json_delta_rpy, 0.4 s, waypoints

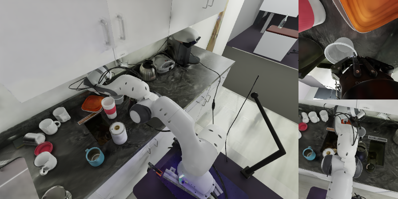R 781 -3 64, -7 -34 -94, 99 5 -9, 4. Camera -20 357 862, 49 -47 -73, -69 -72 0

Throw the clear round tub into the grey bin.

{"arm": {"position": {"x": -0.2, "y": -5.1, "z": 17.9}, "rotation": {"roll": 0.2, "pitch": -3.0, "yaw": -0.1}, "grip": 0.00}}
